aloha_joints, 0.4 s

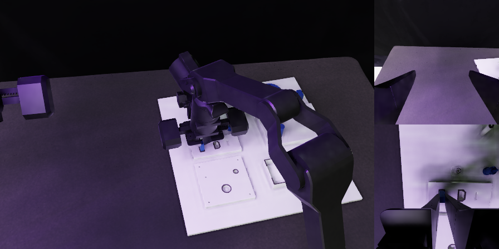R joints 24 119 91 -51 3 16, 400 -83 38, 18 3 -98, 14 -99 0, 6. L joints 1 69 74 -44 -1 -1, 348 254 287, 78 2 -62, 3 -100 0, 86. Camera -106 -10 735, 63 -5 -78, -10 -100 -1
[0.015, 1.196, 1.295, -0.775, -0.011, -0.014, 1.00, 0.412, 2.074, 1.580, -0.899, 0.052, 0.273, 0.08]

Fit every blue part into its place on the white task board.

[0.015, 1.196, 1.295, -0.775, -0.011, -0.014, 1.00, 0.411, 2.084, 1.568, -0.880, 0.053, 0.277, 0.00]
